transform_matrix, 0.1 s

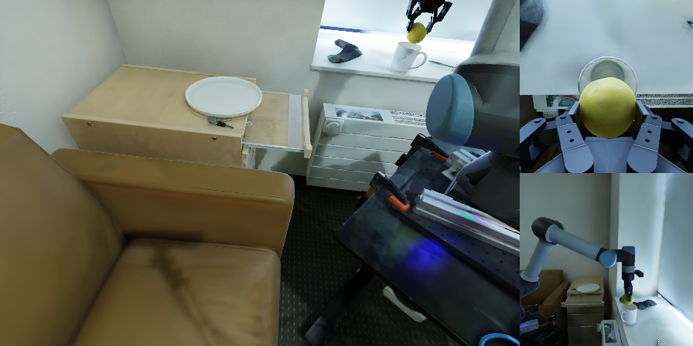R 443 -529 196, -1 0 -100, -77 -64 0, 57. Camera 121 629 469, 47 -51 -72, -69 -72 6
matrix: 0.639 -0.769 -0.007 0.443 -0.769 -0.639 0.004 -0.529 -0.008 0.003 -1.000 0.196; gripper: 0.057

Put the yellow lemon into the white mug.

matrix: 0.638 -0.770 -0.006 0.452 -0.770 -0.638 0.003 -0.540 -0.006 0.003 -1.000 0.188; gripper: 0.018
